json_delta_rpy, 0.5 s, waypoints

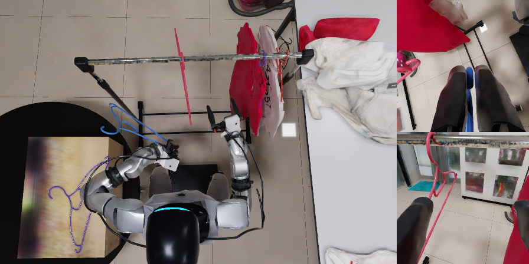R 352 -141 908, 95 29 -9, 29 -96 -2, 77. L 218 25 787, 25 -61 -75, -78 34 -53, 5. Camera 86 -25 1863, 18 -4 -98, -3 -100 3

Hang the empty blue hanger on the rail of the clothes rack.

{"right": {"position": {"x": 0.0, "y": 0.1, "z": 0.2}}, "left": {"position": {"x": -6.2, "y": 31.3, "z": 6.6}, "rotation": {"roll": 17.9, "pitch": 8.7, "yaw": -34.1}, "grip": 0.00}}
